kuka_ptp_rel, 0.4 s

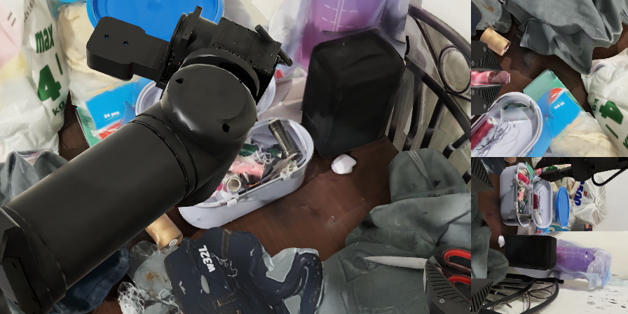R joints 50 -10 -5 -148 -10 16 3, 376 -228 145, 96 15 -24, 16 -99 1, 108. L joints -83 8 -92 -68 153 -27 83, 613 24 114, 27 15 -95, 79 -60 12, 18. Camera 95 123 782, 57 -20 -79, -32 -95 0

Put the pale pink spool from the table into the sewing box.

L: PTP_REL {A1 4.24, A2 -5.81, A3 -3.02, A4 -5.23, A5 -3.17, A6 -21.45, A7 -8.30}
L: GRIP(5.3)
